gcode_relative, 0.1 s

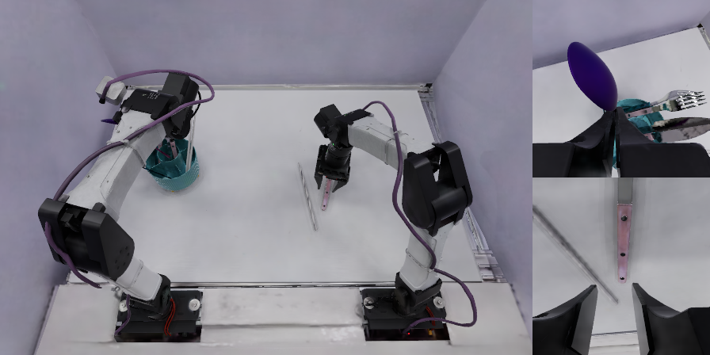R 317 -140 60, 5 2 -100, -23 -97 -3, 35. L 352 354 268, 36 84 -40, 93 -33 15, 3. Camera -110 43 857, 50 -1 -87, -1 -100 0

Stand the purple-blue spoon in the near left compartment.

T1 G91 G1 X0.0 Y0.0 Z0.0 A-0.2 B0.2 C-0.1 S36.0
T2 G91 G1 X0.0 Y0.0 Z0.0 A0.0 B0.0 C0.0 S0.0
